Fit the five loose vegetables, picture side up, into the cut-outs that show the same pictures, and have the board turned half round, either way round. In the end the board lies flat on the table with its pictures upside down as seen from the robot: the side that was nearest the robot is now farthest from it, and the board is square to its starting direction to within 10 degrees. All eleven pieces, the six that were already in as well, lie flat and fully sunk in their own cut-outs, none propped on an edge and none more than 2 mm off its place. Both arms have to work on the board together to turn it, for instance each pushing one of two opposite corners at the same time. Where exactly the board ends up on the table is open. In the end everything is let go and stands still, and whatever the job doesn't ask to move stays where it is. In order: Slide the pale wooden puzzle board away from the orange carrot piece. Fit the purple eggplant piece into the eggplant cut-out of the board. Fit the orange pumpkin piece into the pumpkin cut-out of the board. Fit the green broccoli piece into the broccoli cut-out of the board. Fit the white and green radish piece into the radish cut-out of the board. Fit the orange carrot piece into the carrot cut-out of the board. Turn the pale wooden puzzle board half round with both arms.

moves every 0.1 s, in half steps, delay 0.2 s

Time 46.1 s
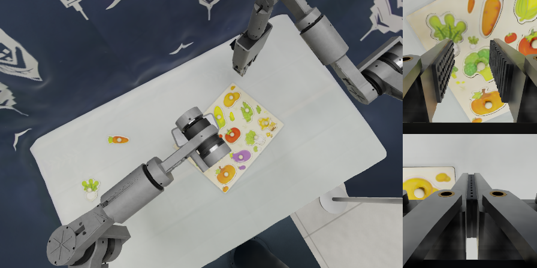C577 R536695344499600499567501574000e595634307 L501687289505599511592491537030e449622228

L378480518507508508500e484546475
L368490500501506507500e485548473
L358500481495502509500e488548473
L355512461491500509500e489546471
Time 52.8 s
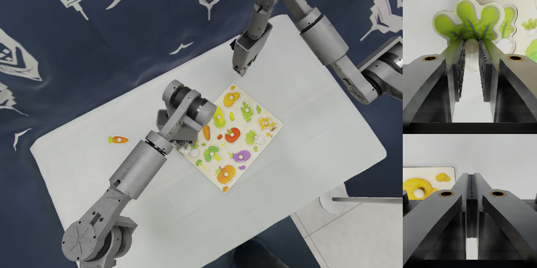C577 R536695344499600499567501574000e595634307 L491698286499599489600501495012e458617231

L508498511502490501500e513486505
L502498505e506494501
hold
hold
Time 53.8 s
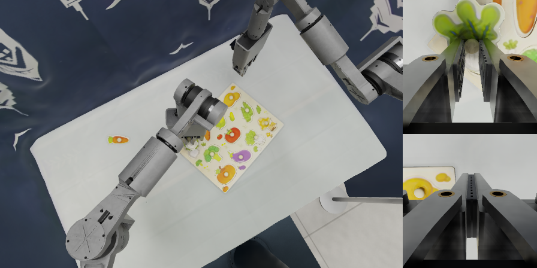C577 R536695344499600499567501574000e595634307 L495699288498600492600502505012e461613232

L501512494
L501504498
hold
hold
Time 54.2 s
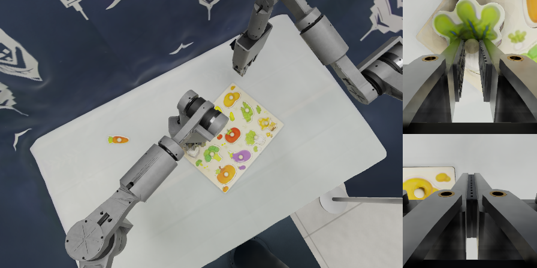C577 R536695344499600499567501574000e595634307 L495704286498600492600503505012e459616231

hold
L503506495500500500509
L505512491
L503508490
L503504490
L503502495
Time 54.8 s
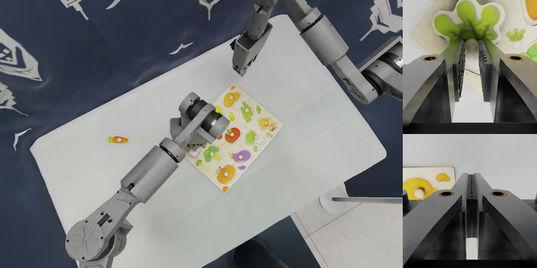C577 R536695344499600499567501574000e595634307 L496705285498600492600503505012e459617231

L500502496
L501504498e496488503
L500506500e498486504
L495502502
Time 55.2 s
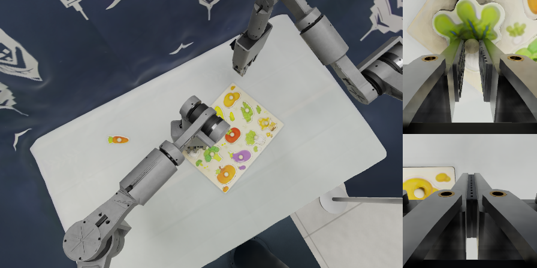C577 R536695344499600499567501574000e595634307 L496706284498600492600503505012e457617231

hold
hold
hold
L500500500500500500520
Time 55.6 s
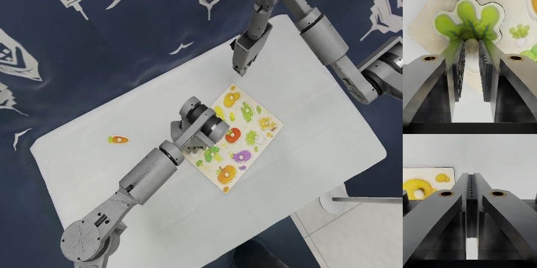C577 R536695344499600499567501574000e595634307 L496706284498600492600503505012e457616231

L500498500500500500520
L500484500500500500515
L500472500
L501460503
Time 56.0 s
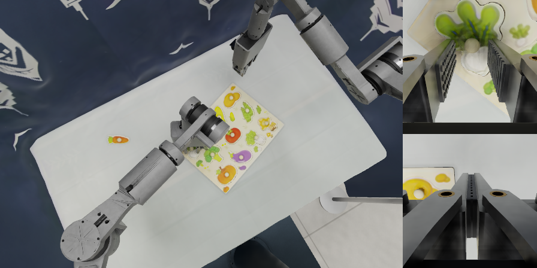C577 R536695344499600499567501574000e595634307 L496706283497600492600503505029e457615231

L501450503
L501462503e492466507
L499474502e493472505
L497486501
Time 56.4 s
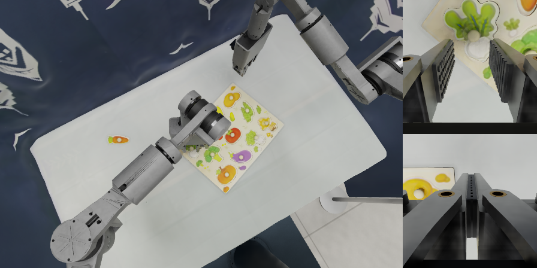C577 R536695344499600499567501574000e595634307 L496698283498600492600503505030e455611232

hold
hold
hold
L481498510502490501500e490504497
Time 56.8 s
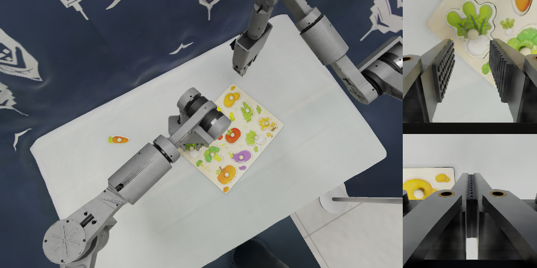C577 R536695344499600499567501574000e595634307 L496695284498600492600503505030e454608232

L424494534505464503500e465516490
L355490552509434505500e434530479
L299496545510412508500e413540468
L283504520509408509500e411540462
L308508497505422507500e424534463
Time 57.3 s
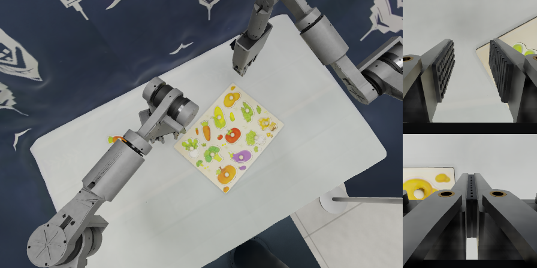C577 R536695344499600499567501574000e595634307 L474693292496600496591505540030e446612230

L375510486502450505500e453522474
L452506492501482503500e481510489
L493502496
hold
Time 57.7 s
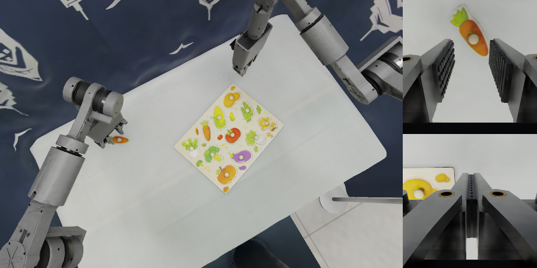C577 R536695344499600499567501574000e595634307 L439695292491600497561508579030e432618224

hold
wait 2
L502504501500484500500
L502510501502468501500
L499516502505444503500
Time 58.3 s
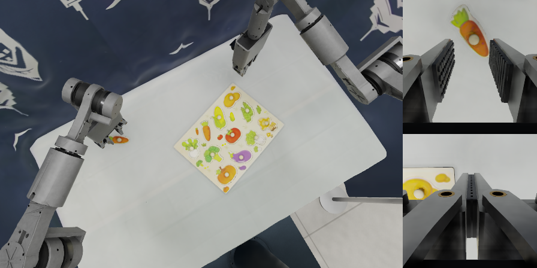C577 R536695344499600499567501574000e595634307 L439695292491600497559508580030e432618223

L500522500506424501500
L502528501506418501500
L500530500507412504500
L501532498505424503500
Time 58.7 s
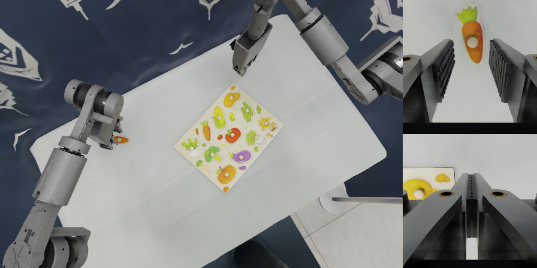C577 R536695344499600499567501574000e595634307 L439698292491600497515504599030e434620223

L500532500504438500500
L500528500503468499500
L501526498
L501514498
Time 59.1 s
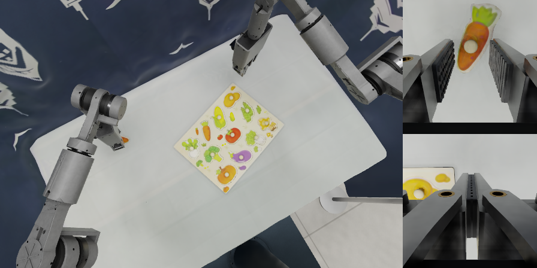C577 R536695344499600499567501574000e595634307 L439705293492600497463500593030e436624223

L501504498
hold
hold
L496500500500500500495
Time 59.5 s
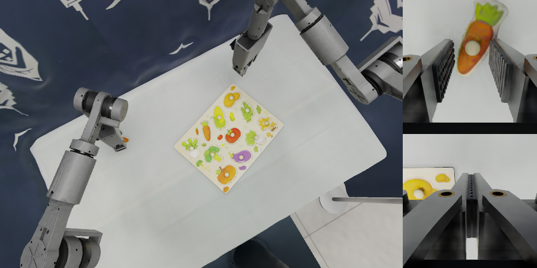C577 R536695344499600499567501574000e595634307 L439707292492600497462500592030e437625223

L494500499500500500495
L496500498500500500493
L498500499500500500493
L500500500500500500493
L500500500500500500493
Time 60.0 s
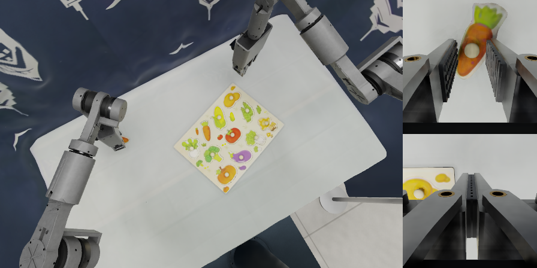C577 R536695344499600499567501574000e595634307 L439707292492600497462500593023e437625223

L500500500500500500493
L500500500500500500493
L500484500500500500495
L500466500500498500495
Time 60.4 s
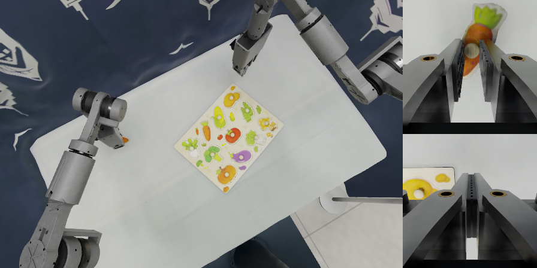C577 R536695344499600499567501574000e595634307 L439707292492600497462500593012e437625223

L535460508502518501495
L567458514504540502507
L600478517504556502500
L621494521503568504500
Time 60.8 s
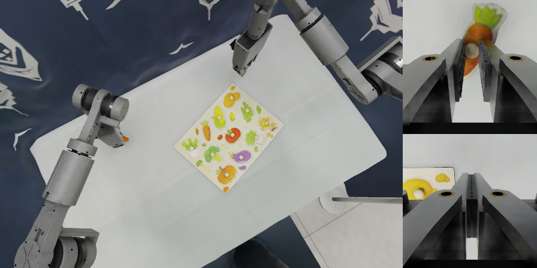C577 R536695344499600499567501574000e595634307 L443701293491600498471500596012e437623223

L626500519503570504500
L627500518504570502500
L626500519505570503500
L626500519504570505500
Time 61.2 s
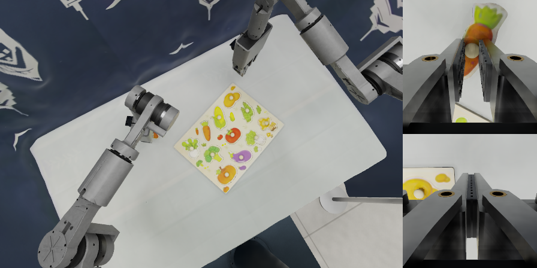C577 R536695344499600499567501574000e595634307 L468699297490599505521498598012e447623227

L625498518504570505500e570474518
L624498520504568505500e571470516
L589510508503550504500
L565522495501534503500
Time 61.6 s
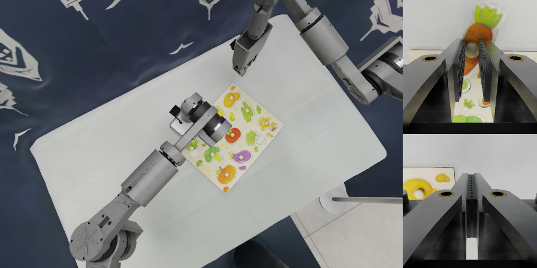C577 R536695344499600499567501574000e595634307 L496700301492599513569496572012e460621230

L531524490501516503500
L511520488
L502510492e488494500
L499504497e491488504
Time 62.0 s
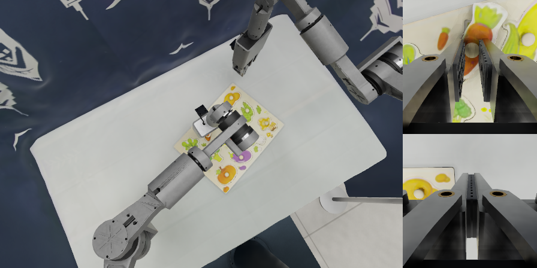C577 R536695344499600499567501574000e595634307 L508703300494599516583496555012e468620230

L496500503
hold
hold
hold
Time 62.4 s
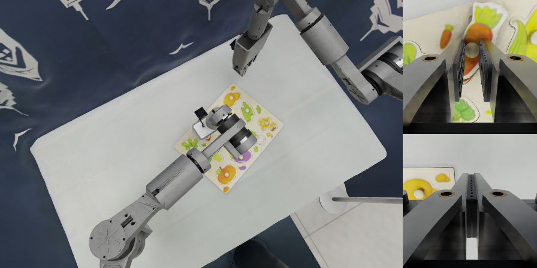C577 R536695344499600499567501574000e595634307 L507704300494599516583497555012e467620231

hold
L501504494500500500509
L502508488
L502506488
L502504488
L502502492e486484504
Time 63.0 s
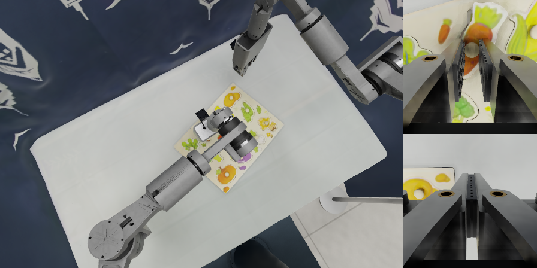C577 R536695344499600499567501574000e595634307 L508705299494599516583496555012e466620230

Le490480506
L495500504
L497504501
L500504500
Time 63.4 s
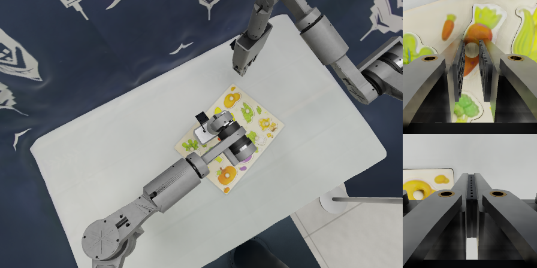C577 R536695344499600499567501574000e595634307 L508706297494599516583497555012e464619231

hold
hold
hold
hold
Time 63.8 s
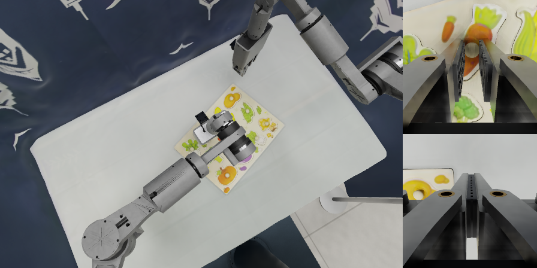C577 R536695344499600499567501574000e595634307 L508706297493599516583497556012e464619231

L502500496
L503500495
L502502496
hold
Le494488503
Le494488503
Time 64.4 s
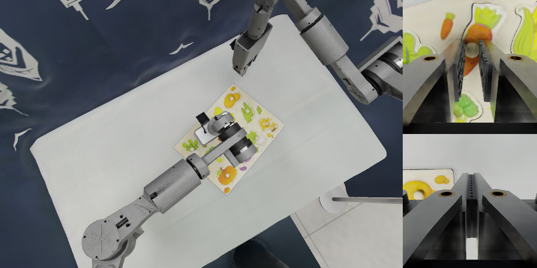C577 R536695344499600499567501574000e595634307 L508706297494598516583496555012e464619231

L496498503
hold
hold
hold
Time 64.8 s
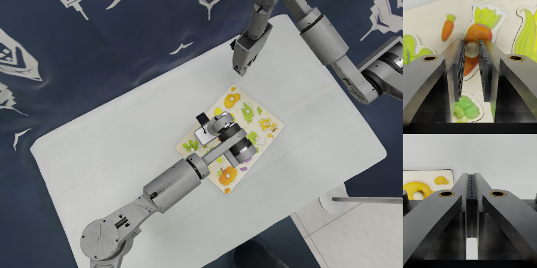C577 R536695344499600499567501574000e595634307 L508706297493598516583497555012e464618231

hold
L500500500500500500520
L498498499500500500520
L500484500500500500515
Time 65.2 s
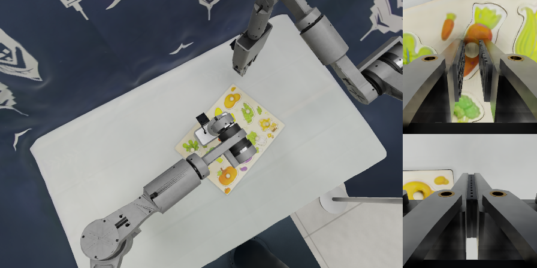C577 R536695344499600499567501574000e595634307 L508706296493599516583497555014e463618231

L500472500
L499458502e486462508
L499450502e485456510
L499460502
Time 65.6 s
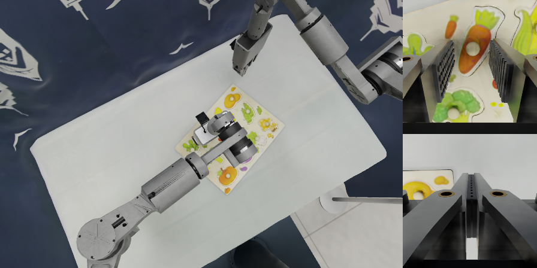C577 R536695344499600499567501574000e595634307 L508703296494599515583497555030e463615232

L499476502
L500488500
L500496500
hold
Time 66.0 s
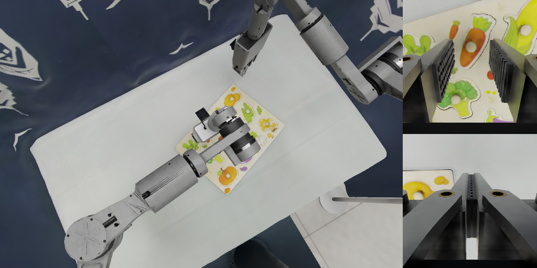C577 R536695344499600499567501574000e594634307 L508696296493599516583497555030e461609233

hold
R502500492499500497528 L497502501499516502500
R504502484500498496528 L497504501499532502500
R508502473500498496522 L493504501499552506500
R512502466501500494505 L489504499499570511500
R518506455500500491500 L489506499499578511500
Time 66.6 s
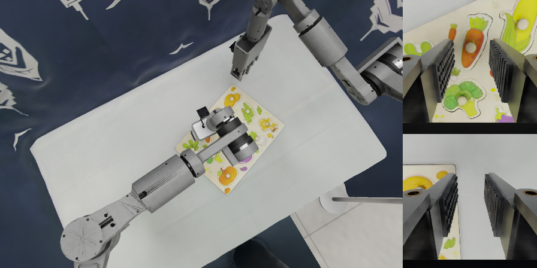C577 R536695341501600499566500575025e594635306 L508695297495598517592498539030e459609233

R521506445500500488500 L488506500499584511500
R522508439500498488500 L488506500500586512500
R524506436500498488500 L488506500502584513500
R526508432501500487500 L487506499501584514500
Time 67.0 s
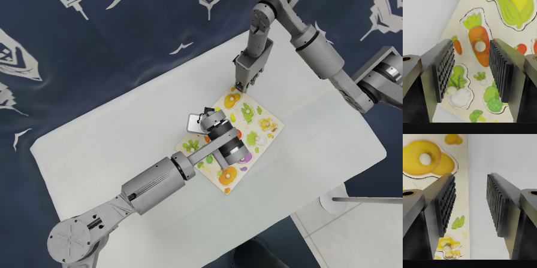C577 R541696331509600499566495575027e595639303 L506696297497598518597507476030e455608233

R524508431501498487500 L487506499501584514500e480486498
R523508433500498488500 L488506500501582514500
R525508434501498487500 L485506499503582515500
R524508436501498487500 L488504500504584514500
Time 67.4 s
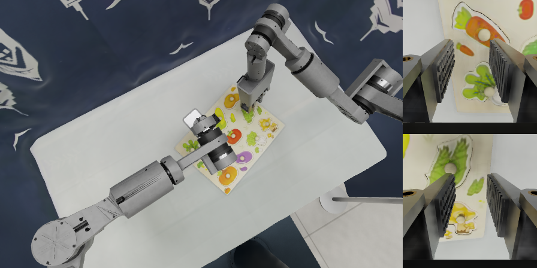C577 R546697316519598499565488575027e594645298 L504698296500598520560516422030e450607232

R524506436500500488500 L488504500503584515500
R522506444500500488500 L487506499505582516500
R518506451499498490500 L489506499505584516500
R513504459499498493500 L489504499505576516500
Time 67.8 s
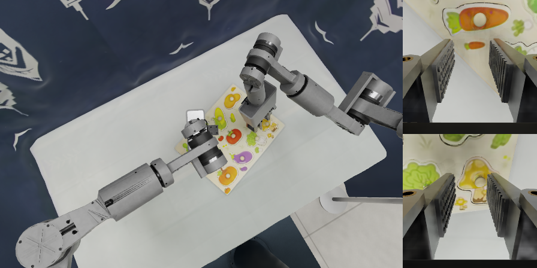C577 R552699303529596500563481575027e593649292 L501699297502597522497522403030e446605231

R510504469501500494500 L488504500506568515500
R507504479 L491506500503550511500
R505504487 L493504501502532505500
R503502495 L497502501501516503500
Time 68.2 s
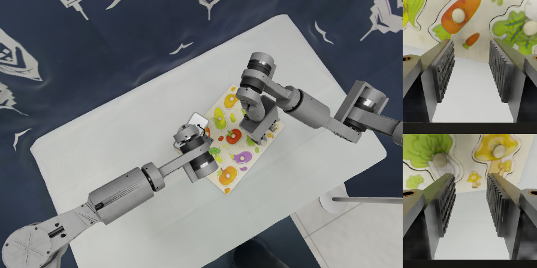C577 R555699295534594500561478576027e592652288 L500700296504597524443522420030e442604230

hold
hold
hold
hold
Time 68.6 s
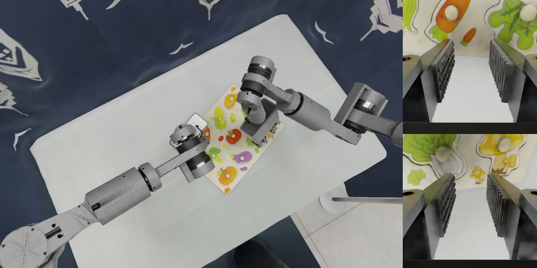C577 R556700294534594500561478576027e593653287 L499700297505597524435521427030e441604230

R524502481498500499495 L478504520500500500495
R546504462498500499495 L455506537500498500495
R539518467500500500493 L459518532500498500493
R529530477500500500493 L472528526500500500493
R516530488500500500493 L488530509500500500493
R504526497500500500493e514502508 L501526498500500500493
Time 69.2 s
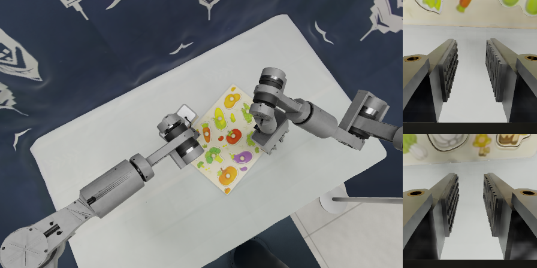C577 R563702287535594499561478576019e597658285 L491703303504597524435521427023e441606230

R495516504500500500495e507494516 L508518493500500500493
R490508510500498500495 L512510491500500500493
R491502513498494499495 L506504485496496500495
R495500518496490498495 L504500480492490498495
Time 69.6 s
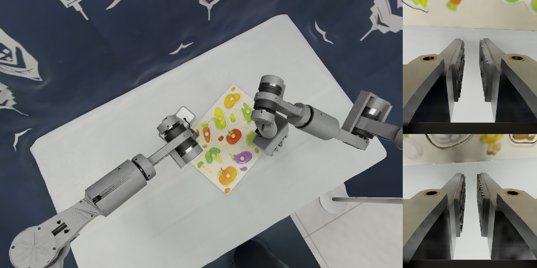C577 R564707287535594500561478576010e601660285 L491707303504597524435521427013e442609229

R497500526494482499500 L499498470488480498495
R497498530490474501500 L491500458482472499500
R496498532490474501500 L493500459484474500500
R496500532491478500500 L495500463487476499500
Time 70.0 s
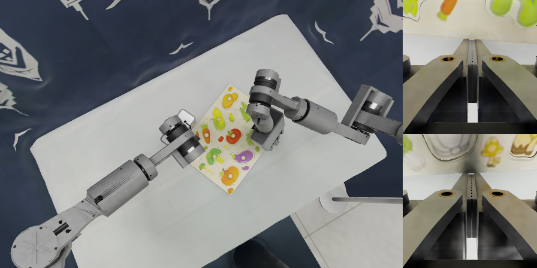C577 R562707291535594500552481583000e600657289 L490708297502599517445515418000e442609230

R494500528491478500500 L496500466488476500500
R493500526493478501500 L499502465489478503500
R493500526493480501500 L499500468492480502500
R491498525493482501500 L499500470495480502500
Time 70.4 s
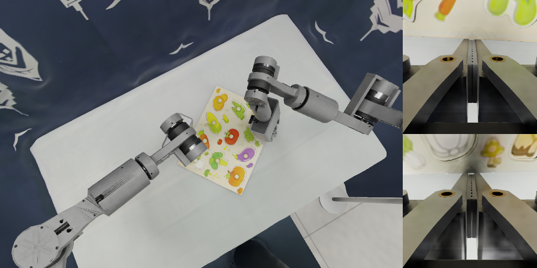C577 R561707297535594499538487592000e601653294 L489708290500600508460507409000e443608230

R490498522493482501500 L500500470495480502500
R490500522493482501500 L502500471495480502500
R490500522493482501500 L504502472497482501500
R488500521493484501500 L506502473498482499500
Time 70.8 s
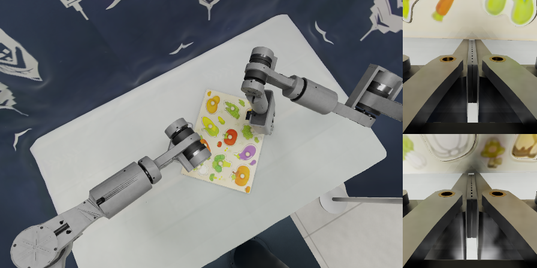C577 R559707302534594499522493597000e600649298 L489709282497600502477501403000e443608230

R487500520496484500500 L506500473497482501500
R488498518496484500500 L505500475497484501500
R486498517493484501500 L506500476498484499500
R484500516493484501500 L506500476498482499500
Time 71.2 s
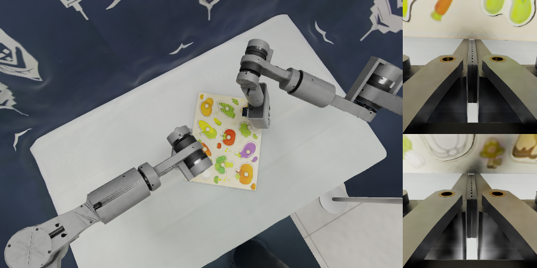C577 R556707307534594499509498600000e598645300 L490708276497600500491499400000e441608229

R484500516495484502500 L508500477497484501500
R484498516496484500500 L508498477497484501500
R483498514496484500500 L510498478496484498500e496512495
R482500513495484502500 L511500476496484498500e496514495
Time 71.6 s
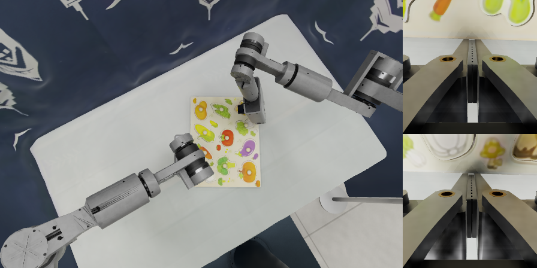C577 R553707310534594498496503600000e596641302 L492708271497600498505498400000e440608229

R482500513493484501500 L513500477497484501500
R482498513494484499500 L513498480496484503500
R482498513497484501500 L515498481496484503500
R482500513498484504500 L514498483497486501500
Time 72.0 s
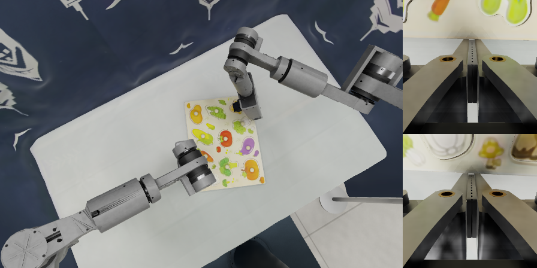C577 R550707313534594498485507599000e593638302 L494708267498600495516496401000e439609228

R482500513499484506500 L514498483497486501500
R482498513501486507500 L512500482496484503500
R482500513501484507500 L514500483496484503500
R480500512501484507500 L513498484496486503500
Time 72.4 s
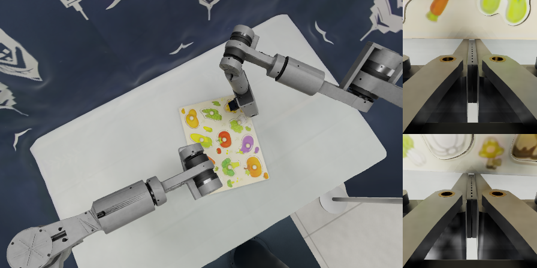C577 R546707316531595501472508596000e591635303 L497708262497600492530493405000e441610229

R481500510501484507500 L513498484496486503500
R479500509498484508500 L515500485496484503500
R480502507498484508500 L517500486498484504500
R480502507499484506500 L515500485498484504500
